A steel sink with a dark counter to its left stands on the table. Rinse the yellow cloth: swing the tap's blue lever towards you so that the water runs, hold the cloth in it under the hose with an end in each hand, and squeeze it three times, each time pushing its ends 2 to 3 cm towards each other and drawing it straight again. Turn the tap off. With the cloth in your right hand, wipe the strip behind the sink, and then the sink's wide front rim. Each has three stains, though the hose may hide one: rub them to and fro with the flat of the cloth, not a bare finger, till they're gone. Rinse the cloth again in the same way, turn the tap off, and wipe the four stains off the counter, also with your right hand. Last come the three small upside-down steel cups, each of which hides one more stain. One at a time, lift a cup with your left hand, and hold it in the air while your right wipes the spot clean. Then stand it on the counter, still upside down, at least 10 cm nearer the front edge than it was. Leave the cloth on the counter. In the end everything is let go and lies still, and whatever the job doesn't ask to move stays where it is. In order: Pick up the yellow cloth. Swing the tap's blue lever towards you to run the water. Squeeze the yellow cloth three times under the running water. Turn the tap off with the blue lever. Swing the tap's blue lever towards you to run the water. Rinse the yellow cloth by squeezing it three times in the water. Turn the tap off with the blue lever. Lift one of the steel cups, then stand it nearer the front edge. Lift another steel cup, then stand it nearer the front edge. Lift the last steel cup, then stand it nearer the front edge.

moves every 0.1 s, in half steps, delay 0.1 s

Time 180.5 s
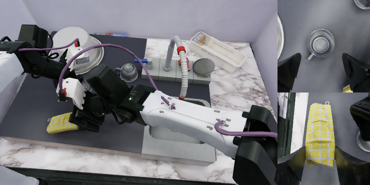C559 R455630305415553501502500600057 L448634340557577528547498412084

L525558521
L521566523
L511566523
L505566522
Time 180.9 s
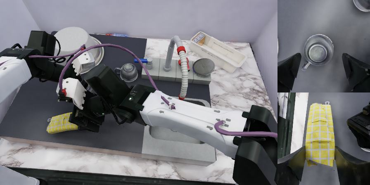C559 R455630305415553501502500600057 L452640340558577528545498411084

L501554520
L499544518
L499532516
L499528514
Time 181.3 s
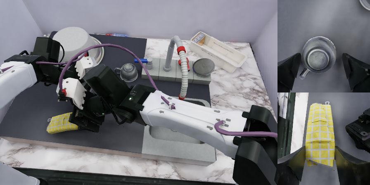C559 R455630305415553501502500600057 L452645341558576528545498411084

L499526512
L498526508496496502500
L498526506496496504500
L498526506494496504500
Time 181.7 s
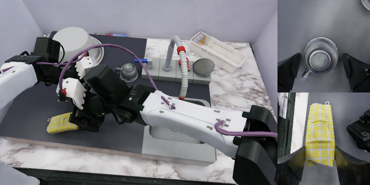C559 R455630305415553501502500600057 L452646342558576530545500411084

L498522504494496502500
L498514504
L498502504500498502460
L498496504502500502460
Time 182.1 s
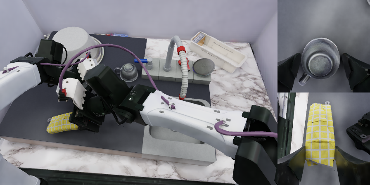C559 R455630305415553501502500600057 L452649342557577528547497412084

L498496502502500500460
L500496502502500500460
L500496502502500500460
L500486502
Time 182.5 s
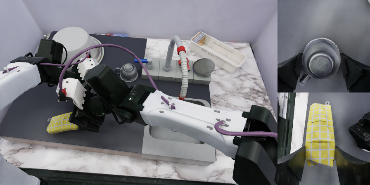C559 R455630305415553502502500600057 L452649342557577528547498412073

L500474500
L492446498
L486418495
L459398488
L437390477506502498490
L412404464506502498490
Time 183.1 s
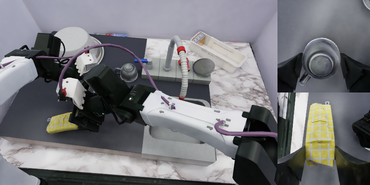C559 R455630305415553502502500600057 L451644342556579527547496412073

L410418454504504496490
L421430450506510494490
L460446460506514492490
L462446462507514490490
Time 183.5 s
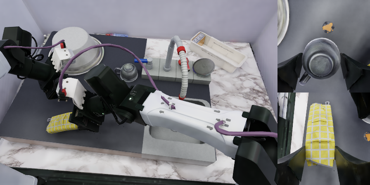C559 R455630305415553502502500600057 L433636338552581529552497414073

L458442462509514490490
L444434463511510489490
L452442470509508490490
L464448470507510490490
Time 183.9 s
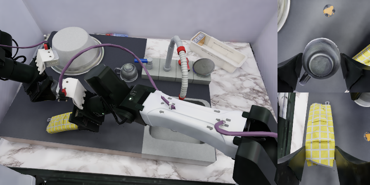C559 R455630305415553502502500600057 L423632334552581528551497414073

L477454471507512488490
L477460471505510488490
L475466475505508488490
L483472479503508488490
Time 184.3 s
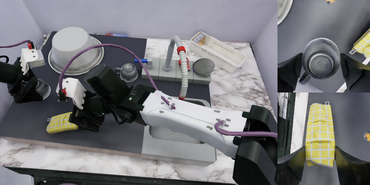C559 R455630305415553502502500600057 L416628331552581529549500413073

L493474484503508486490
L497474486503506486490
L499474488503504486490
L499472488505504486490
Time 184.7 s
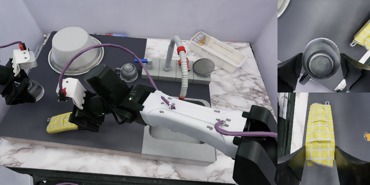C559 R455630305415553502502500600057 L412627329552581528548499412073

L500472490505504486490
L500472490505504486490
L504474492505504486490
L510476494503504486490
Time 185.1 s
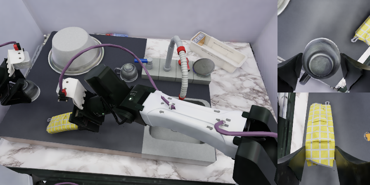C559 R455630305415553502502500600057 L409627328552581528547500412073

L514478495503502486490
L516478495505502486490
L516478495505502486490
L516478495505502486490
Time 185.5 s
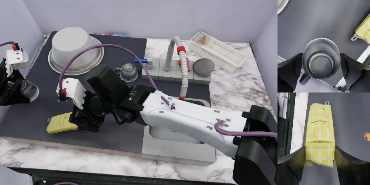C559 R455630305415553502502500600057 L408626328553581527547500412073

L514480497503500488490
L512484499504500492490
L510490500502500494490
L506496500
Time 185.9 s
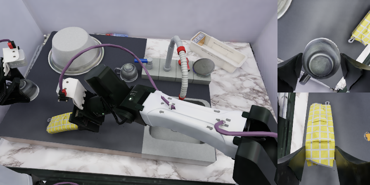C559 R455630305415553502502500600057 L410624328556578528546499411073

hold
hold
hold
hold
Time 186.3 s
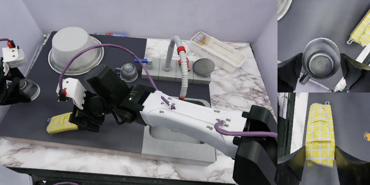C559 R455630305415553502502500600057 L411624327558577528546498411073

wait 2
R501500516500502500490
R502500534500504500490
R503498562500506498490
R500498584500508498490
R497498592500508498490
R494506590498506496490
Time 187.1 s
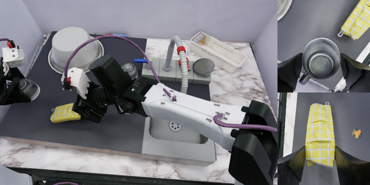C559 R456628315415552508508499600057 L411624327558577528546498411073

R494512582496504494490
R490512581496502494490
R491512553496500494490
R478512547496502494490
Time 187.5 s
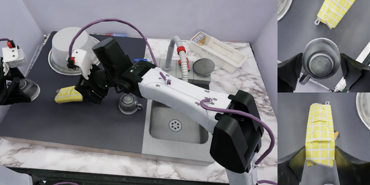C559 R456628331416552514516498599057 L411624327558577528546498411073

R462512546494506494490
R454510548496508496490
R444528537494514494490
R441546519490518491490
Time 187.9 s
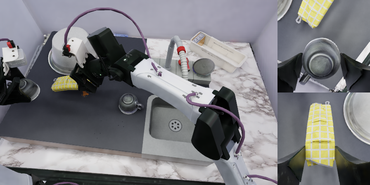C559 R450626340416551518519497598057 L411624327558577528546498411073

R446544509490516491490
R456556496489512489490
R471562483489508487490
R479558485491506486490
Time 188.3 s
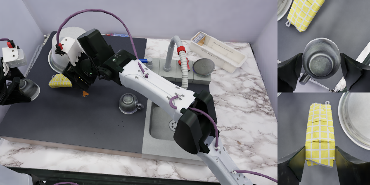C559 R444631344418553523526498597057 L411624327558577528546498411073

R481550489493506488490
R486536493496504492490
R490534491496504492490
R491532488494502494490
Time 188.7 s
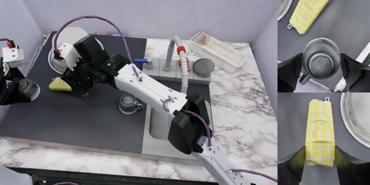C559 R442636344421556524528498596057 L411624327558577528546498411073

R491534486494500494490
R489540487494500492490
R489546487494500492490
R489550487494500492490
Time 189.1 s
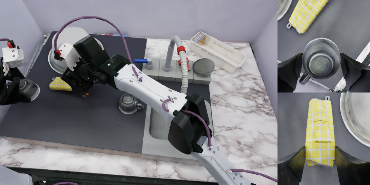C559 R442637344422557525529498596057 L411624327558577528546498411073

R489542485496500492490
R491534484496498494490
R491532484496498494490
R491532484496498494490
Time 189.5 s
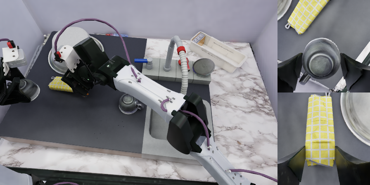C559 R442639344422558525529498596057 L411624327557577528546498411073

R491532484496498494490
R491532486496498494490
R491532486496498494490
R494526490496500496490
R498512494
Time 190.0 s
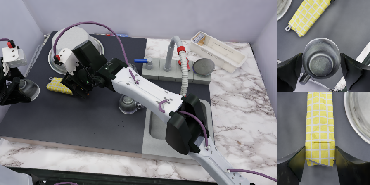C559 R441642343423559524528499596057 L411624327557577528546498411073

R502494500
R502488502
R502488504
R502488504
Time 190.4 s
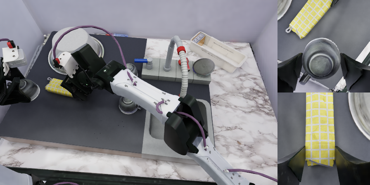C559 R441645342424561523528500596057 L411624327557577528546498411073

R502488502
R502488502
R502488502
R502490502
R502488502
R502490502
R502490502
R502490500
R500490500
R500490500
R500488500
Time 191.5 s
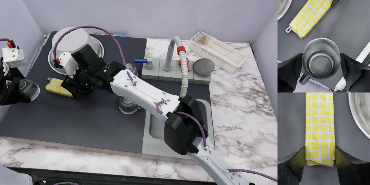C559 R441645342424561523529500596057 L411624327557577528546498411073

R500488500
R500488500
R500504500
R500520500
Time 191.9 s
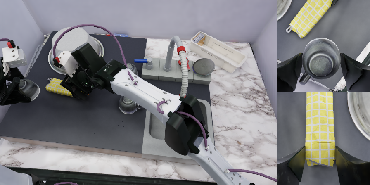C559 R441643342424560523529500596057 L411624327557577528546498411073

R508534500
R512534501
R528524501
R540524498
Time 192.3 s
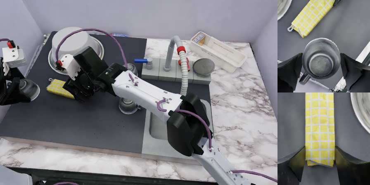C559 R443646341424561523529500596057 L411624327557577528546498411073

R554524501
R562522507
R553522509
R540520506
